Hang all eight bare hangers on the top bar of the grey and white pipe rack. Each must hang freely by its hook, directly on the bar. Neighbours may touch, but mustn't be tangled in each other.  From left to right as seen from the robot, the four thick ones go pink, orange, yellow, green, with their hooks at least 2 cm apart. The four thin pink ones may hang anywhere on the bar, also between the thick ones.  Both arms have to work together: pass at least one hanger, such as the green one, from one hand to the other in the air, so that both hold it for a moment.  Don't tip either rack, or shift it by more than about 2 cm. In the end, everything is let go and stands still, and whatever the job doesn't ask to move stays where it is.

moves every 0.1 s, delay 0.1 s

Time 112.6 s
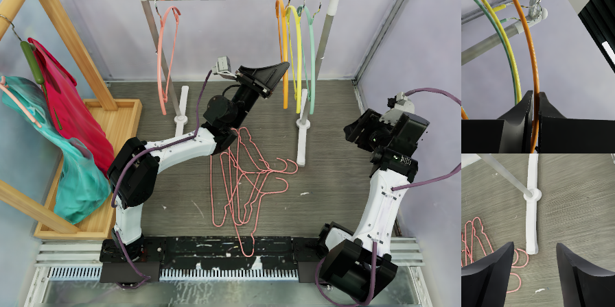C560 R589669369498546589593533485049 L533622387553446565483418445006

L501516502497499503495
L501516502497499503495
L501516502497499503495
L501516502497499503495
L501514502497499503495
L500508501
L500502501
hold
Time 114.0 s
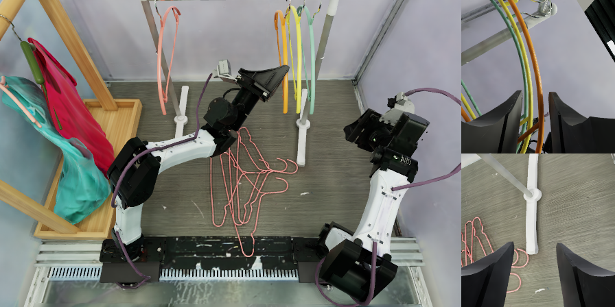C560 R589669369498546589593533485049 L533626387554448566485417447031

hold
hold
hold
L495503497500499500518
L489506494500500501518
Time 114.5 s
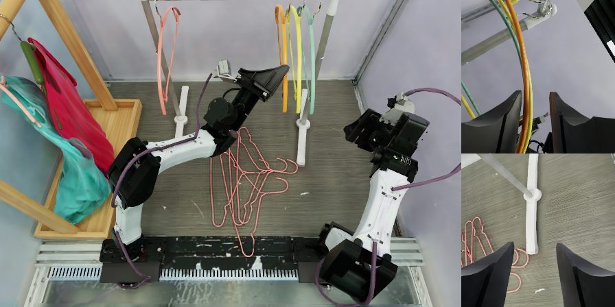C560 R589669369498546589593533485049 L533625387554448566485417447034

L479514487499500502513
L468514481500500503500
L468497481
L466493481505499503500
L469498481505500509500
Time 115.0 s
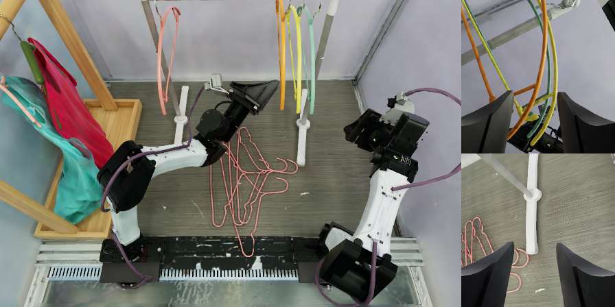C560 R589669369498546589593533485049 L527637385556455570491413451050

L476508483504500511500
L482515486503500517500
L489521489502500521500
L493533489500500527500
L495537489499500529500
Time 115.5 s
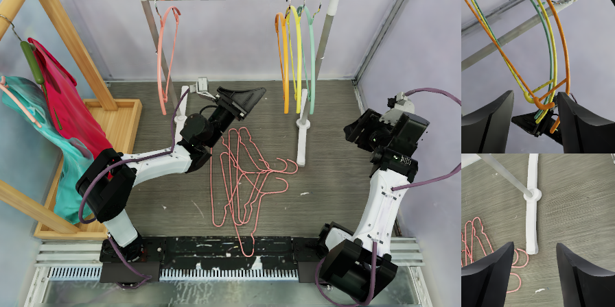C560 R589669369498546589593533485049 L519640381561462570504414449050

L499539488499499530475
L502541486499499531475
L505544484498499532481
L506545482498500532500
L508545480498500532500
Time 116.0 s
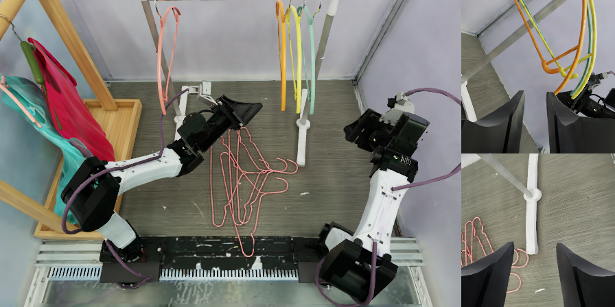C560 R589669369498546589593533485049 L518652378568483571532419450025

L507544481498499532500
L505542483499497531500
L505537484499497531500
L504530485501496529500
L505527487501496529500
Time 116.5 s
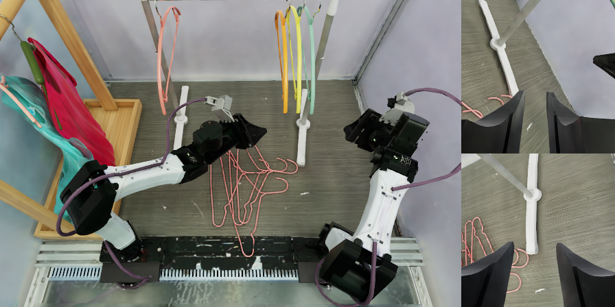C560 R589669369498546589593533485049 L522671370570512570559434453025

L505531488501496529500
L505539489500496531500
L504546489499496532500
L503548489499496532500
L503548488499495532500
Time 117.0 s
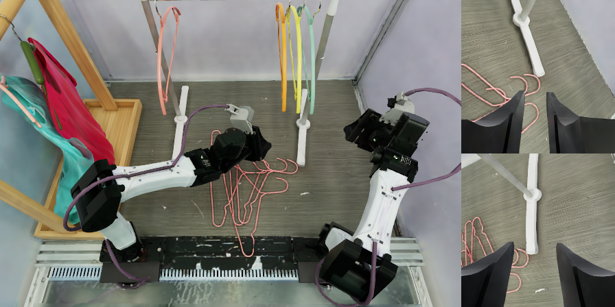C560 R589669369498546589593533485049 L526682364562533571577456453025

L502546488500495531500
L499532492501496523500
L497532492501496522500
L496532494501496521500
L500529495501496519500
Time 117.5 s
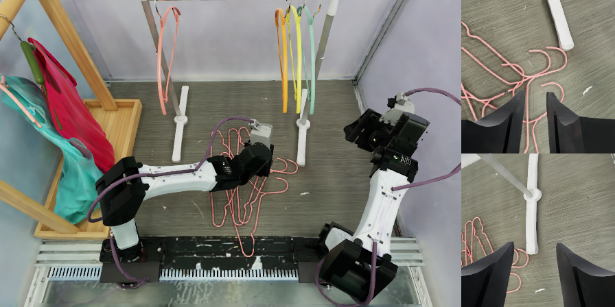C560 R589669369498546589593533485049 L529698359548551571587480455025

L501531493501497517500
L498528494501497514500
L497521497501497511500
L498514499502497508500
L499509500502498506500
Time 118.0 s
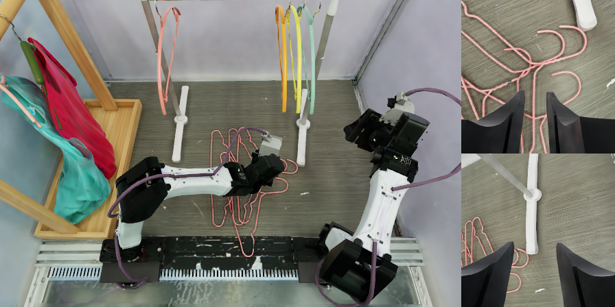C560 R589669369498546589593533485049 L529710356538559571590494456025

L500507500502498504500
L500507500502498503500
L501507500502498503500
L501504500502498502500
L501504500502498502500
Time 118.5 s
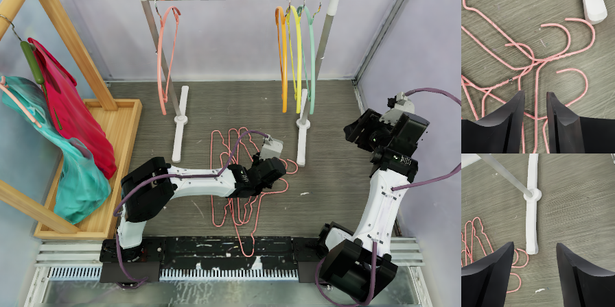C560 R589669369498546589593533485049 L529715356535561571590498457025

L501504501502498501500
L501504501503498501500
L502504501
L501503501
L500502500
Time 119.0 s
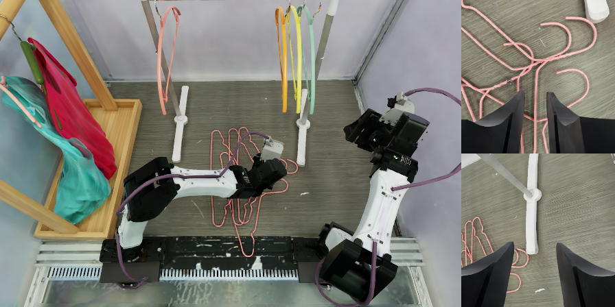C560 R589669369498546589593533485049 L529716356535561571590499457025

hold
hold
hold
hold
hold
